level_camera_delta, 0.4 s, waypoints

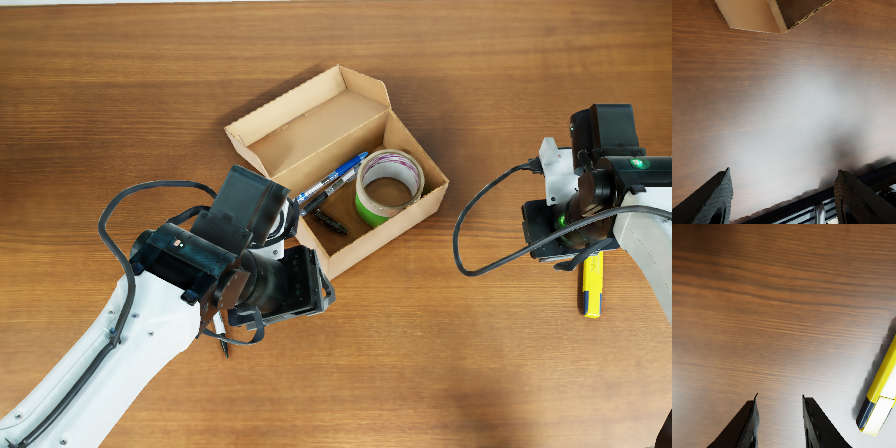R 268 809 289, -9 99 15, 99 7 10, 22. L -21 764 200, 48 87 8, 86 -49 12, 48. Camera 916, 1 93 36, 100 -1 0

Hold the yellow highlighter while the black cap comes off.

R555512487500518495499 L534459502505506480501
